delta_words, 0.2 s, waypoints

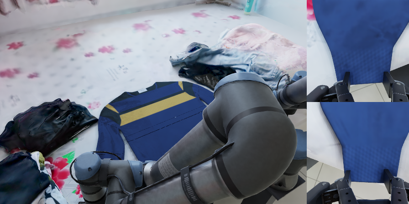R 644 856 792, 1 100 0, 59 0 81, 51. L -187 855 339, 0 100 -7, 100 0 6, 51. Camera 866, 0 66 75, 100 0 0

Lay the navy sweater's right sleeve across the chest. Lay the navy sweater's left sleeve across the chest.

R left 1 up 3 near 12 tipaway 0 close 41 L left 2 up 3 near 7 tipaway 0 close 40
